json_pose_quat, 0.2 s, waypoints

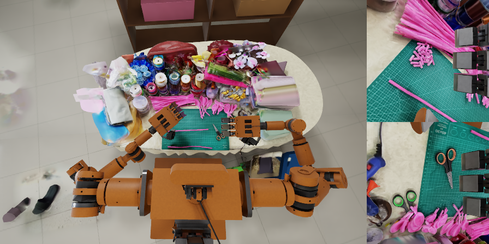R 337 -284 118, 17 -21 -96, -78 -63 0, 68, tips -132 -46 137, -169 -123 130, -146 -152 129, -124 -180 115. L 389 106 127, 6 11 -99, 100 -5 6, 57, tips -135 57 130, -150 122 128, -127 150 128, -101 174 116. Camera -3 45 1271, 34 0 -94, 0 -100 0
{"right": {"position": [0.337, -0.284, 0.118], "rotation": [0.061, 0.893, -0.429, 0.123], "gripper": 0.068, "thumb": [-0.132, -0.046, 0.137], "index": [-0.169, -0.123, 0.130], "middle": [-0.146, -0.152, 0.129], "ring": [-0.124, -0.180, 0.115]}, "left": {"position": [0.389, 0.106, 0.127], "rotation": [0.017, -0.721, -0.691, -0.061], "gripper": 0.057, "thumb": [-0.135, 0.057, 0.130], "index": [-0.150, 0.122, 0.128], "middle": [-0.127, 0.150, 0.128], "ring": [-0.101, 0.174, 0.116]}}

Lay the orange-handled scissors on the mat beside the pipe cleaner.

{"right": {"position": [0.334, -0.291, 0.122], "rotation": [0.064, 0.894, -0.427, 0.121], "gripper": 0.067, "thumb": [-0.132, -0.047, 0.137], "index": [-0.169, -0.122, 0.130], "ring": [-0.124, -0.179, 0.115]}, "left": {"position": [0.390, 0.106, 0.127], "thumb": [-0.135, 0.058, 0.130], "index": [-0.151, 0.122, 0.128], "middle": [-0.127, 0.150, 0.127]}}
